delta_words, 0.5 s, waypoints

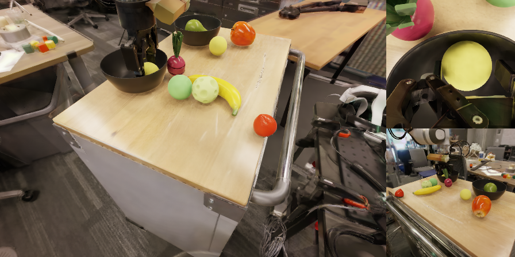R -121 262 440, -1 100 0, -21 0 -98, 68. Camera 300, 0 73 68, 100 0 0

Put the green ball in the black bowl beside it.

R right 37 up 101 near 22 cw 4 tipright 1 open 16
